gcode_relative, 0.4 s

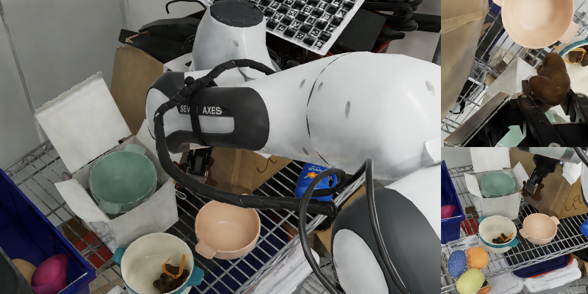R 708 -173 187, 15 11 -98, -66 75 -2, 35. Camera 169 237 1030, 49 -43 -76, -66 -76 0

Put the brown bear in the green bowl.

G91 G1 X52.1 Y36.0 Z-0.8 A0.5 B-0.8 C-15.6 S0.0
